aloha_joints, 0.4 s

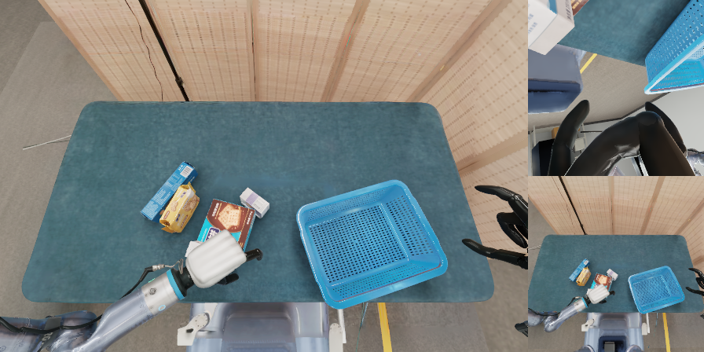R joints 10 -45 5 -94 -94 94 24, 360 -387 335, 44 66 -60, 71 16 69, 100, tips -26 71 136, -32 156 134, -34 78 85, -46 79 69, -62 78 62. L joints -53 -72 7 -121 80 63 23, 265 26 173, -34 -59 -73, 62 -72 30, 60, tips 24 88 123, 39 137 134, 37 79 83, 48 81 66, 63 82 57. Camera 263 -12 733, 38 1 -92, 3 -100 1
[-0.930, -1.259, 0.117, -2.109, 1.397, 1.107, 0.400, 0.61, 0.024, 0.088, 0.123, 0.039, 0.137, 0.134, 0.037, 0.079, 0.083, 0.048, 0.081, 0.066, 0.063, 0.082, 0.057, 0.167, -0.782, 0.093, -1.637, -1.648, 1.635, 0.417, 1.00, -0.026, 0.071, 0.136, -0.032, 0.156, 0.134, -0.034, 0.078, 0.085, -0.046, 0.079, 0.069, -0.062, 0.078, 0.062]

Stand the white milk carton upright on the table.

[-0.694, -1.085, 0.204, -2.039, 1.479, 1.204, -0.016, 0.70, 0.024, 0.088, 0.123, 0.039, 0.138, 0.134, 0.037, 0.079, 0.083, 0.048, 0.081, 0.066, 0.063, 0.082, 0.057, 0.167, -0.782, 0.093, -1.637, -1.648, 1.635, 0.417, 1.00, -0.026, 0.071, 0.136, -0.032, 0.156, 0.134, -0.034, 0.078, 0.085, -0.046, 0.079, 0.069, -0.062, 0.078, 0.062]
